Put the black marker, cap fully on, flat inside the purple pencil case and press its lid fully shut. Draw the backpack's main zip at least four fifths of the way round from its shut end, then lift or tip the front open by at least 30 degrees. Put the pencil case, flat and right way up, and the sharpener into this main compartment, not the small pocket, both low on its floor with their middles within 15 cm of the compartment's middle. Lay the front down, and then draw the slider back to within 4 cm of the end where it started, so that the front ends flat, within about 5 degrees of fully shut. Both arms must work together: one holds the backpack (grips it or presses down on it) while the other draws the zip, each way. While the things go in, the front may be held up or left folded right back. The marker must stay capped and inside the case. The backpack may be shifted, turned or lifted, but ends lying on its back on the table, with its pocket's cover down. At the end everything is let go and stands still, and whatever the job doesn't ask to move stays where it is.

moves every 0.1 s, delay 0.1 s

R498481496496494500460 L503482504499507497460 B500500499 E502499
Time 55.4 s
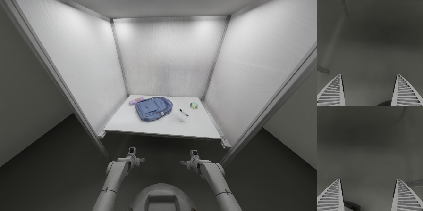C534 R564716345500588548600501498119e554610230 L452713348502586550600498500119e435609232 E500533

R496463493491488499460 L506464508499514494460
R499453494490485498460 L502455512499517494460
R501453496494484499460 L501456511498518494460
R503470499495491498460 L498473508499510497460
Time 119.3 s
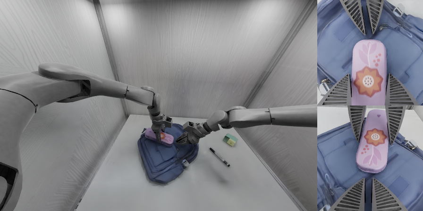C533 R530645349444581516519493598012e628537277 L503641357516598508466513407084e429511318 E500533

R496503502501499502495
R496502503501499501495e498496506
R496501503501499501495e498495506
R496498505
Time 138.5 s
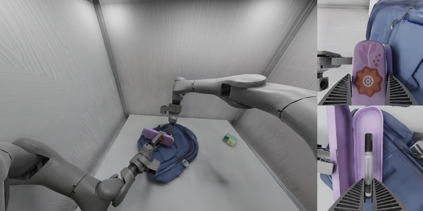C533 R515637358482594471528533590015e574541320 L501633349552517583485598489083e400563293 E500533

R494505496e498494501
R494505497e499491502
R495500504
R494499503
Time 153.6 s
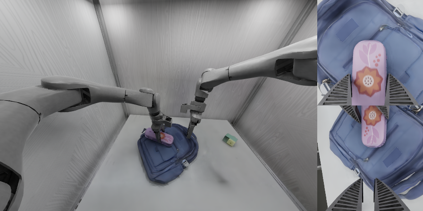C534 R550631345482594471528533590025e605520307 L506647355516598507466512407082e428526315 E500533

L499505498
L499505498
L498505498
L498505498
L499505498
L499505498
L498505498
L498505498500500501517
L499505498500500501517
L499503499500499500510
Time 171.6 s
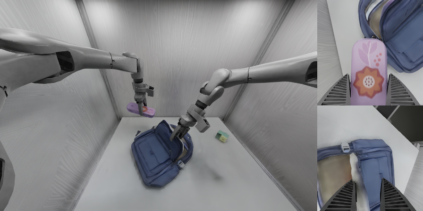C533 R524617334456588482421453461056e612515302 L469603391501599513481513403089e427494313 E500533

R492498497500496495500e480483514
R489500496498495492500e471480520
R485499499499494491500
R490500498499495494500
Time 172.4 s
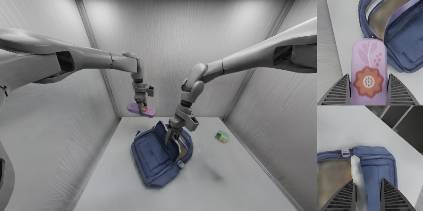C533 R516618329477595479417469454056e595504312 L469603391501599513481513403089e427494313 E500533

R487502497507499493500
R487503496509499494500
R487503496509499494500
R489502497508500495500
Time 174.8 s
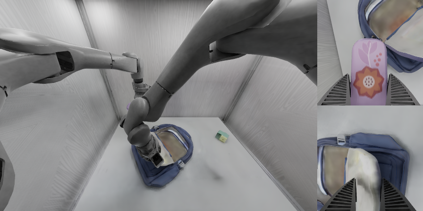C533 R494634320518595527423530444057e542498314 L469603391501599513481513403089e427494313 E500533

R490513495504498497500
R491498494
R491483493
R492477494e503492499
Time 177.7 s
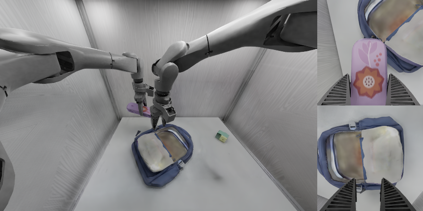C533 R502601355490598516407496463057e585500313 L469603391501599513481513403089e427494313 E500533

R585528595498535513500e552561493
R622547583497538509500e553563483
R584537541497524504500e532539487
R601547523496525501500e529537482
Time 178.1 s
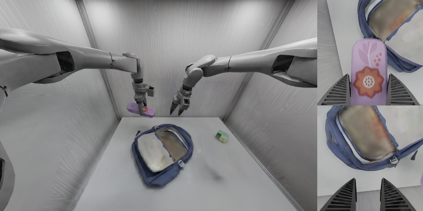C533 R538612387485597520402483507057e604520310 L470603391501599513481513403089e427494313 E500533

R648563517495533498500e536545472
R612550505495524498500e525533478
R612550482494522497500e522529476
R640557466493527495500e525531468
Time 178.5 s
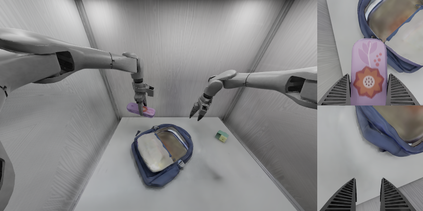C533 R583630392494598520410486541057e614533301 L469603391501599513481513403089e427494313 E500533

R602544467493519495500e518522476
R582534461494516496500e513516479
R585531457495516495500e514515477
R571527459495513495500e511512480
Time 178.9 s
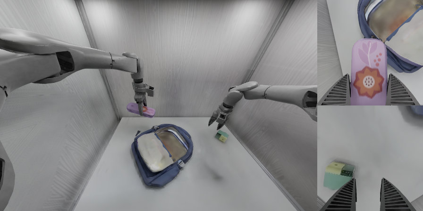C533 R626646378507599512424497565057e620540293 L469603390501599513481513403089e427494313 E500533

R528513480497505498500e504506492
R506504494
R500502497
R500502498
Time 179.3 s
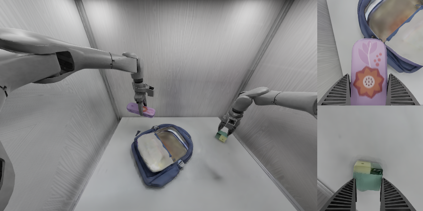C533 R634649373509599509427500569057e622542289 L469603391501599513481513403089e427494313 E500533

R499502498
R499502498
R499502498
hold
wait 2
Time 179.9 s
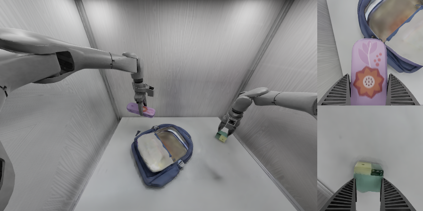C533 R633649373509599509427500568057e622542289 L469603391501599513481513403089e429496314 E500533

hold
L513508497499504500500e506504504
L546528485495514499500e523517514
L587552465489526496500e543535523
L612570440485534494500e557550524
L617572421483536492500e561556518
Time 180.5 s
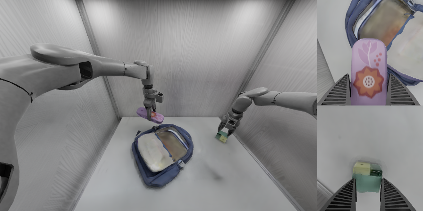C533 R633649373509599509427500568057e622542289 L498620380508600500453503412089e440505319 E500533

L601558417484531491500e554551509
L566536438489520493500e536534503
L529516470496509497500e516515500
L508504492
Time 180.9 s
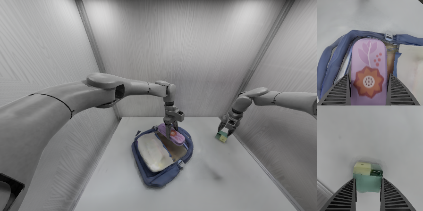C533 R633649372509599509427500568057e622542289 L526636357514597481429496430089e455519322 E500533

L502500499
hold
L502499500
L502499501
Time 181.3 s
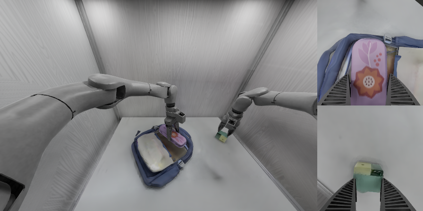C533 R633649373509599509427500568057e622542289 L526636356514597481428497430089e456521322 E500533

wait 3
L500506501
L500512501
L500515499
L499516497e512500498
L499517498e514499498
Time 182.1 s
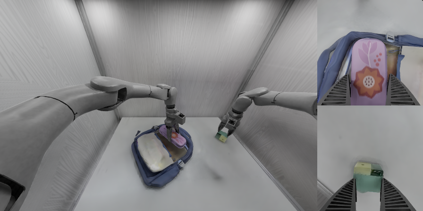C533 R633649373509599509427500568057e622542289 L526642356514597481429496430088e458522322 E500533

L503509502
L502509500
L500509498
L500510498
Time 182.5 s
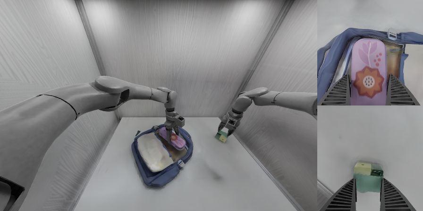C533 R633649373509599509427500568057e622542289 L526646357514597482429497430088e461523322 E500533

L500510499499500500500e511501498
L500510498e512500498
L502505501
L501505500
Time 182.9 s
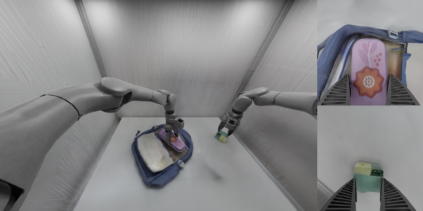C533 R633649373509599509427500568057e622542289 L526650357514597481429497430088e464524321 E500533

L500506499
L500507498
L500507498
L500506499e508499498
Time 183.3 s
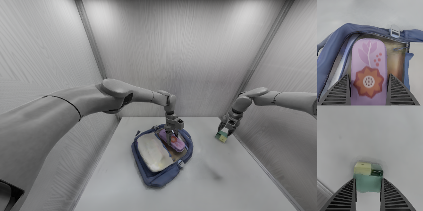C533 R633649373509599509427500568057e622542289 L526652357514597481429497430088e465525321 E500533

L499506499e508498498
L502501501
L502501500
L501502500
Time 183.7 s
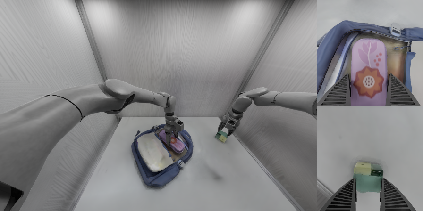C533 R633649373509599509427500568057e622542289 L526654357514597481429497430088e467526321 E500533

L500503499
L500504498
L500503498
L500504498e505498498
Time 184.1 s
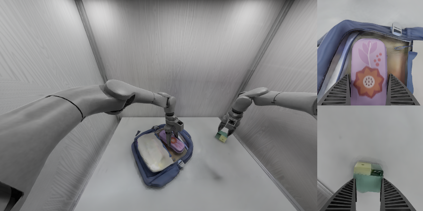C533 R633649373509599509427500568057e622542289 L526654357514597481429497430088e468527320 E500533

L500504498e506498498
L502500501
L501500501
L500502500
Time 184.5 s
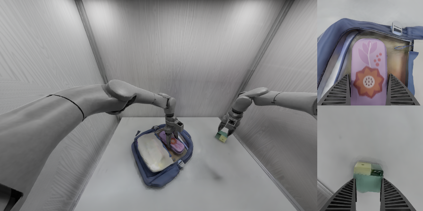C533 R633649373509599509427500568057e622542289 L526656357514597481429497430088e469527320 E500533

L500503499500499500500
L500503498
L499501498
hold
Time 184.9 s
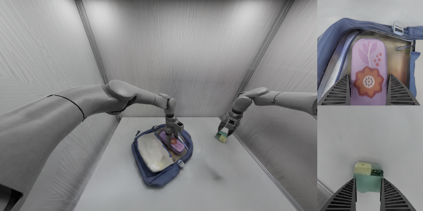C533 R633649373509599509427500568057e622542289 L527657356514597482429497430088e469527320 E500533

hold
hold
hold
hold
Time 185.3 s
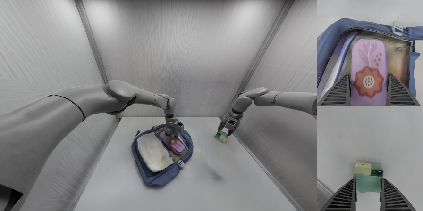C533 R633649373509599509427500568057e622542289 L526657356514597481429497429088e469527320 E500533

L500501500
L500502500
L500503500
L500504500
L501505498
L501505498
L501505498
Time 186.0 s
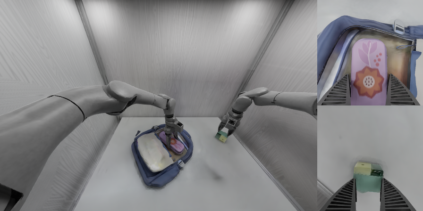C533 R633649373509599509427500568057e622542289 L526658357514597482430497429088e469528320 E500533

L501505498
L501505498
L501505498e507502498
L501504497e507502498
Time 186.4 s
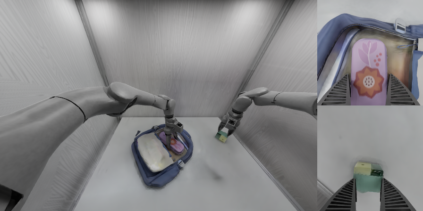C533 R633649373509599509427500568057e622542289 L526659357514597482430497428088e470529320 E500533

L500500500500500500500
hold
hold
hold
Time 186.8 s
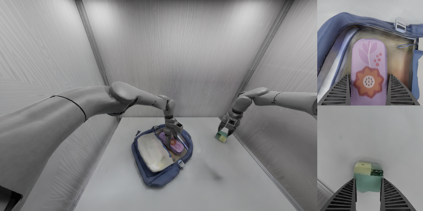C534 R634649373509599509427500568057e623542289 L526660357514597482431497428088e470528319 E500533

L500499498500493500500
L499499497500486500500
L495498498500483500500
L494498499500483500500
L495498500500490501500
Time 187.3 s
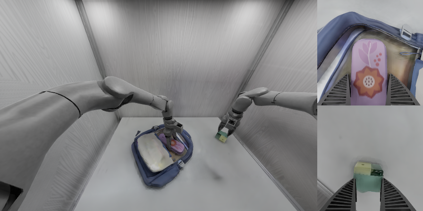C534 R634649373509599509427500568057e623542289 L526660355519597485448497415088e466524321 E500533

L496498500501492501500
L498499499501490500500
L496499499500489500500
L497499501500493500500
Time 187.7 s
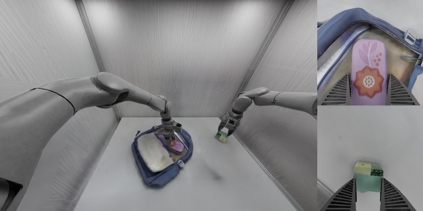C534 R634649373509599509427500568057e623542289 L524659354520597488460497408088e462521321 E500533

L498499501500493500500
L500499500500491500500
L498499499500490500500
L498499499500492500500
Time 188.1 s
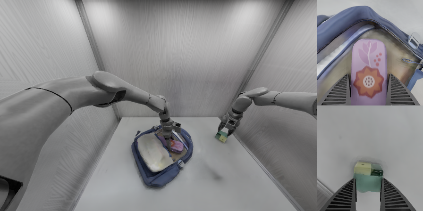C534 R634649373509599509427500568057e623542289 L524659353521597490471496404088e459520322 E500533

L497499500500492500500
L498499500501490500500
L498499500501489500500
L498500499500492500500
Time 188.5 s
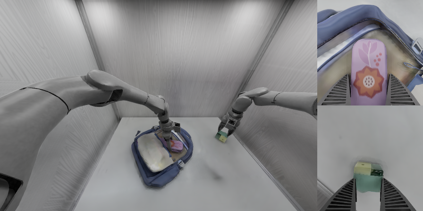C534 R634649373509599509427500568057e623542289 L523659353522597494484497401088e456519322 E500533

L498500499500493500500
L499501498499492500500
L499501496499491500500
L499501497500493500500
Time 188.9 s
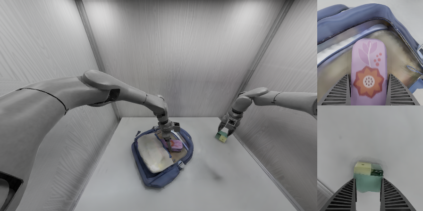C534 R634649373509599509427500568057e623542289 L522659353523597497496497400088e453519322 E500533

L499501496499497500500
L500501498
L501501498
hold
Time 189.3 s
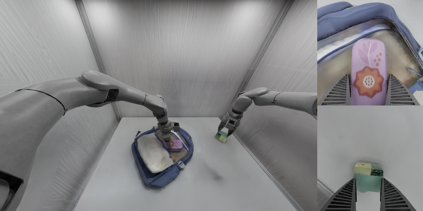C534 R634649373509599509427500568057e623542289 L522659353523597497499497400088e452519322 E500533

L501501499
hold
hold
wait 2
L500500500501500500514
